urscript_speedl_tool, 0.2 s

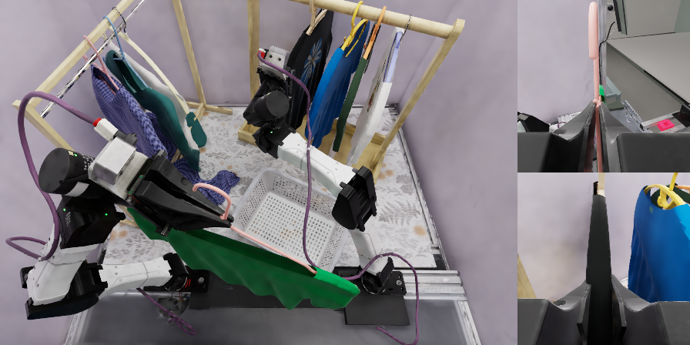R 76 514 636, 48 -20 86, 87 -1 -49, 16. L -54 354 148, 89 -31 -34, -35 1 -94, 5. Camera 961, -1 85 52, 100 1 0

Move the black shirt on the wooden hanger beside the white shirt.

speedl(in_tool([0.051, 0.046, -0.063, 0.15, 0.01, 0.05]), a=5) # right
rq_move(255) # right
speedl(in_tool([0.000, 0.000, 0.000, 0.00, 0.00, 0.00]), a=5) # left
rq_move(255) # left
